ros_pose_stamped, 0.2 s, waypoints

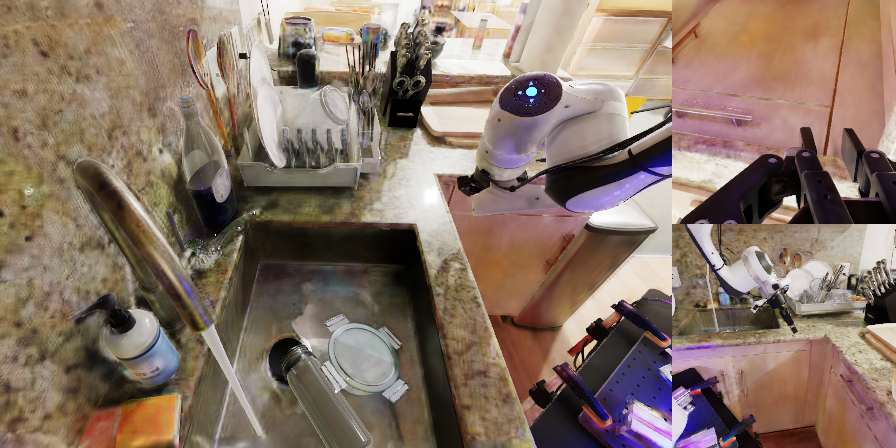R 523 -11 217, 23 -48 -85, 65 72 -23, 26. Camera 247 611 669, 59 -43 -68, -58 -82 2
pose: {position: {x: 0.5234, y: -0.0111, z: 0.2168}, orientation: {x: 0.318, y: 0.907, z: -0.197, w: 0.195}}
gripper: {position: 0.0259}

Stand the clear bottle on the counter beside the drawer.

pose: {position: {x: 0.4986, y: 0.0420, z: 0.2086}, orientation: {x: 0.292, y: 0.926, z: -0.187, w: 0.148}}
gripper: {position: 0.0248}
